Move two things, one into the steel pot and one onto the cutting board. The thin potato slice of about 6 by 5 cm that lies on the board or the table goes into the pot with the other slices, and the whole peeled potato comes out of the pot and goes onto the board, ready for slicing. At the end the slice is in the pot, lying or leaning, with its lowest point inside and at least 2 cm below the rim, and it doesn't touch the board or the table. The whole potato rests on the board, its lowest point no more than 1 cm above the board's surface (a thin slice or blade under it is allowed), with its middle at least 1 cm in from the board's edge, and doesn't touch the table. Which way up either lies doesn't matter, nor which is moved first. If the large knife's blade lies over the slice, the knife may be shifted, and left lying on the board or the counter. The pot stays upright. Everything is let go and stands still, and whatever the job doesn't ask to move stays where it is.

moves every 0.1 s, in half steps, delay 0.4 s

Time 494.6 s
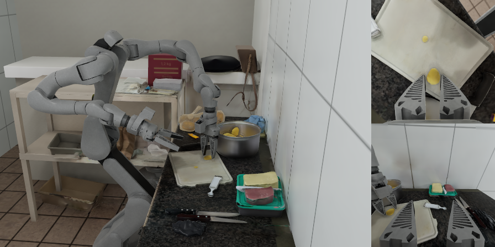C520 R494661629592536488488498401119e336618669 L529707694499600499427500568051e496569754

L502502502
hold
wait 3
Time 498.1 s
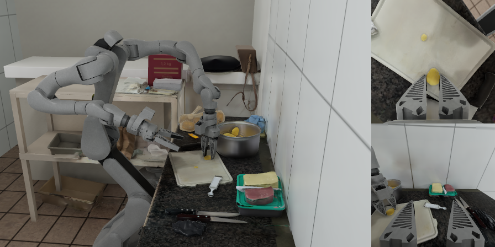C520 R494661629592536488488498401119e336618669 L529708694500600500427500569042e496571754

hold
L500480500
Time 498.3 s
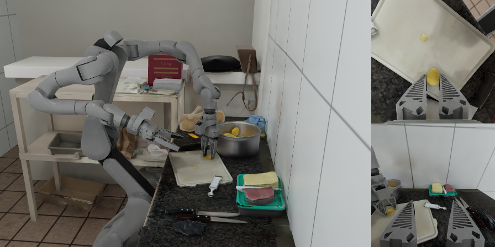C520 R494661629592536488488498401119e336618669 L529708694500600500427500569043e496571754

L498460500
L498430498500500498500
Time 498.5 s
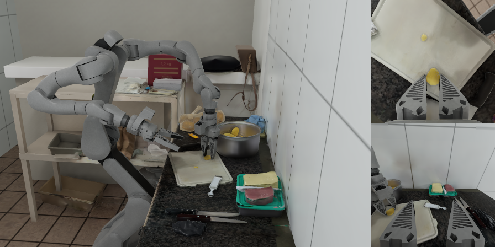C520 R494661629592536488488498401119e336618669 L529708694500600500427500569043e496570754

L495410494500498496500
L495392492497498492500
L493382493497498490500
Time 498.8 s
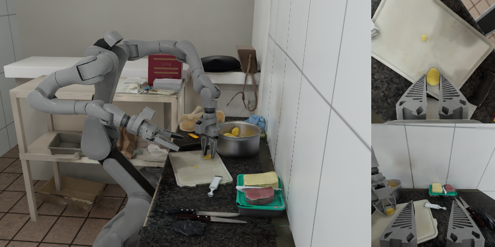C520 R494661629592536488488498401119e336618669 L529703695500600500428500569043e496567755

L491376493497498490500
L489378493497498492500
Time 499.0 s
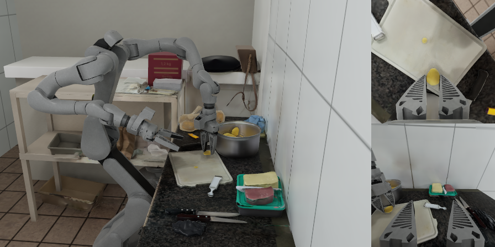C520 R494661629592536488488498401119e336618669 L528694694502600500428502569043e495560757

L494426497
L500472500
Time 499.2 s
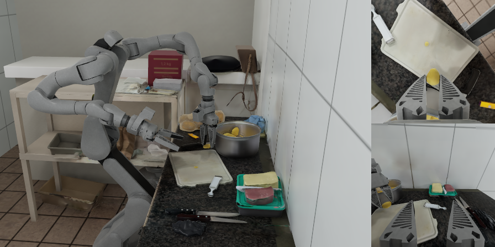C520 R494661629592536488488498401119e336618669 L527686693505600499428504569043e493555760

L496498502
L494500503
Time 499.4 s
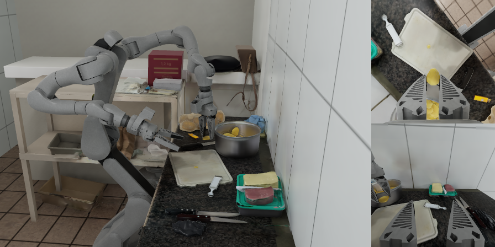C520 R494661629592536488488498401119e336618669 L526674692508600498428507569043e491548762

L494500501
L496500500
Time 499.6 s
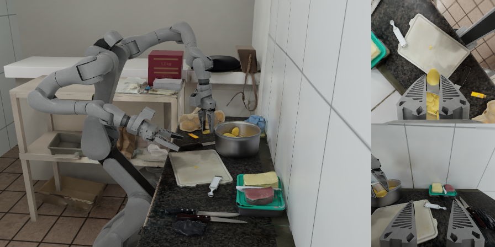C520 R494661629592536488488498401119e336618669 L527670692509600497428508569043e490545763

hold
hold
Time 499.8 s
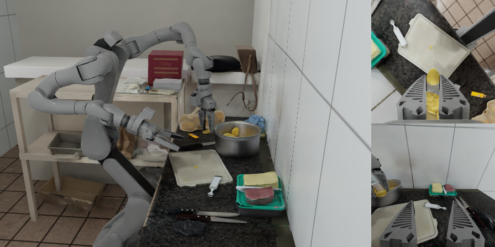C520 R494661629592536488488498401119e336618669 L527670692509600497428508569043e490545763

hold
hold
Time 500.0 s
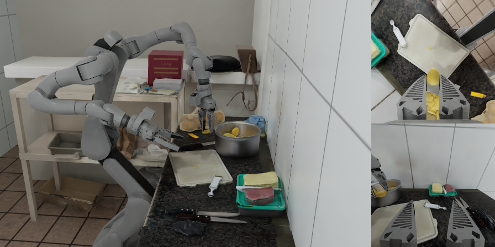C520 R494661629592536488488498401119e336618669 L526670692508600498428508569043e490545763

L528476523498490498500
L557452549495480494500
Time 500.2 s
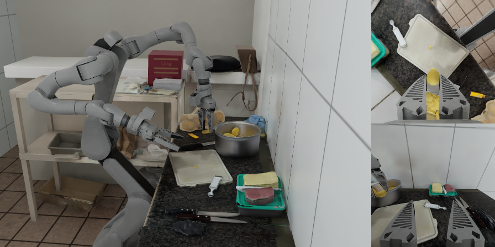C520 R494661629592536488488498401119e336618669 L526670692508600498427508568043e490545764

L570458558495478494500
L562478556496480496500
L557490555496482496500
L535494533498490496500
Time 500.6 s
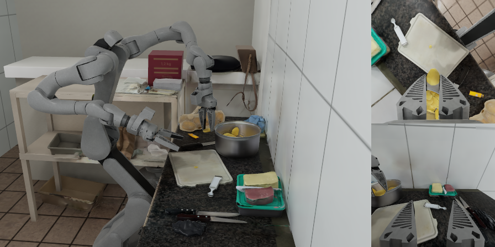C520 R494661629592536488488498401119e336618669 L531666696510599497424510564043e489544767

L539498532498492496500
L551500545498488496500e494496519
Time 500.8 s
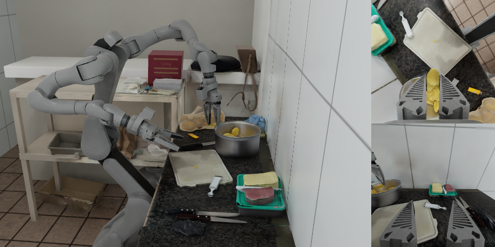C520 R494661629592536488488498401119e336618669 L537664702511599496419511558043e488543771

L561500554495484494500e494498523
L537496531496490496500
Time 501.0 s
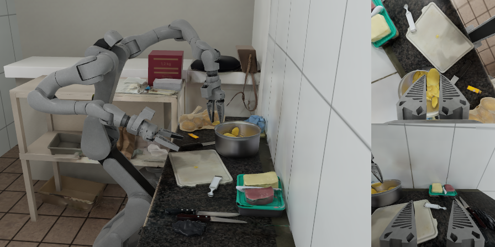C520 R494661629592536488488498401119e336618669 L541663706512599496416512553043e487543774

L535510529498490496500
L544526538496488496500
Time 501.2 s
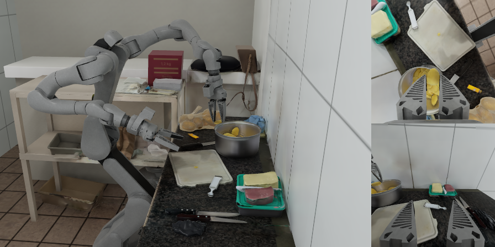C520 R494661629592536488488498401119e336618669 L545663710513599496415513550043e487543775

L551534547496484496500
L542550536496484496500
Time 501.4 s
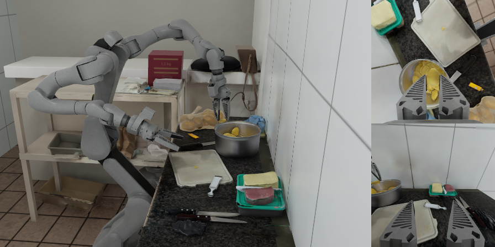C520 R494661629592536488488498401119e336618669 L550663714515599495412516545043e487543777

L533566525498484496500
L522572522498484498500
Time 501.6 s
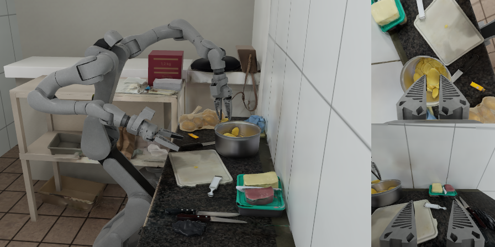C520 R494661629592536488488498401119e336618669 L553664717516599494411517542043e487544778

L511550515498490500500
L505542506
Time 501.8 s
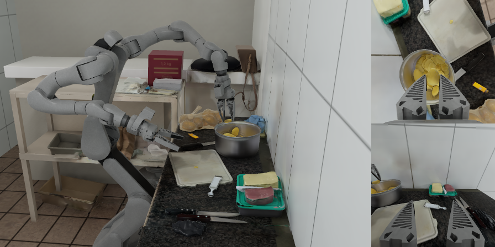C520 R494661629592536488488498401119e336618669 L558668720518598493409519537043e488547780

L504540502
L502540498500500498500
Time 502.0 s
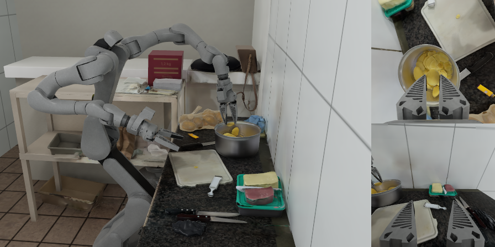C520 R494661629592536488488498401119e336618669 L561674723519598493407520531043e489551780

L502534498
L500530500
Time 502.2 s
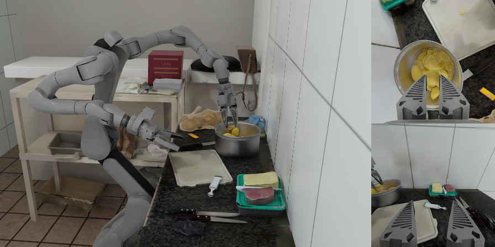C520 R494661629592536488488498401119e336618669 L562678724519598493406520529043e490554780

L502524502
L504520504
